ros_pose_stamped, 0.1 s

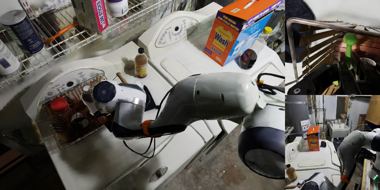R 494 619 52, 34 13 -93, -62 78 -12, 12. Camera 70 474 813, 55 -2 -84, -5 -100 -1
pose: {position: {x: 0.4943, y: 0.6194, z: 0.0516}, orientation: {x: -0.333, y: 0.924, z: 0.001, w: 0.186}}
gripper: {position: 0.0116}

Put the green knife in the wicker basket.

pose: {position: {x: 0.4935, y: 0.6184, z: 0.0528}, orientation: {x: -0.334, y: 0.924, z: 0.002, w: 0.184}}
gripper: {position: 0.0025}
